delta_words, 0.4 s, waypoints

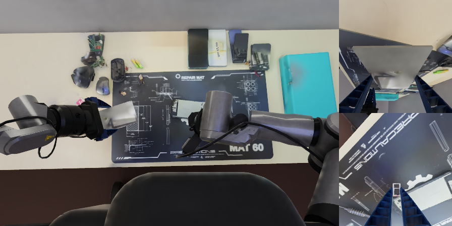R 119 858 98, 1 100 1, -80 0 60, 14. L -199 814 126, 44 88 15, -31 -1 95, 79. Camera 898, 0 98 17, 100 0 0

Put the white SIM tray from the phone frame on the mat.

R right 5 down 28 near 23 tipaway 0 close 5 L right 0 tipaway 0 close 7
